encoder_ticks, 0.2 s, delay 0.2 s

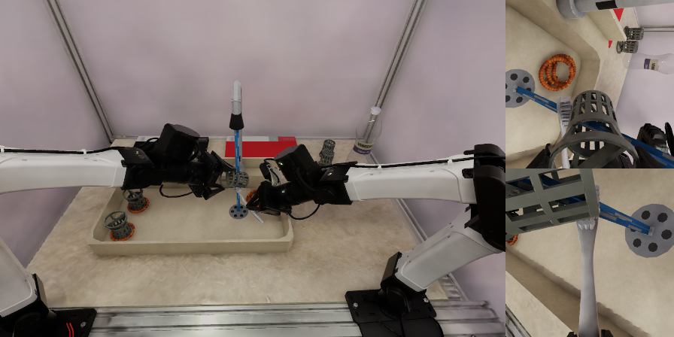R joints 50 80 48 -10 -12 48, 222 -77 131, 30 69 -66, 25 -72 -65, 12. L joints -53 98 70 -7 5 -86, 285 -9 178, 42 -71 -57, 29 -49 82, 58. Camera -199 -35 638, 75 -7 -66, -7 -100 2
2620,2963,2589,1935,1911,2592,12,1442,3163,2842,1969,2102,1065,58

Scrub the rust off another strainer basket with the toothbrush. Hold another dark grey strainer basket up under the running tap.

2623,2961,2595,1929,1922,2311,0,1443,3164,2842,1965,2104,1066,17
